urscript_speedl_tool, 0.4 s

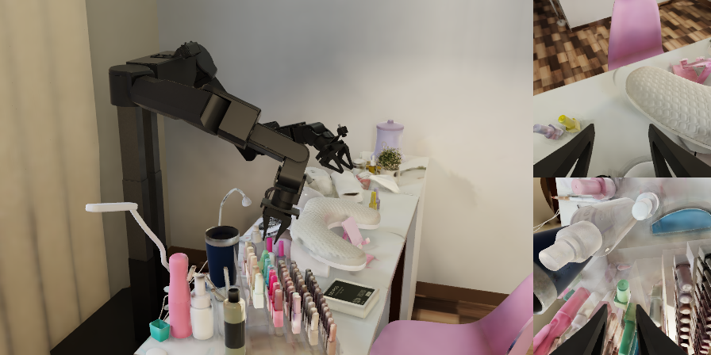R 10 684 1414, -31 94 -16, 95 29 -11, 27. L 264 660 1898, 59 59 -56, -69 0 -73, 52. Camera 848, 0 34 94, 100 0 0

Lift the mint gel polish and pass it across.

speedl(in_tool([0.004, 0.003, 0.074, 0.03, 0.04, -0.01]), a=5) # right
rq_move(184) # right
speedl(in_tool([0.000, 0.000, 0.000, 0.00, 0.00, 0.00]), a=5) # left
rq_move(122) # left
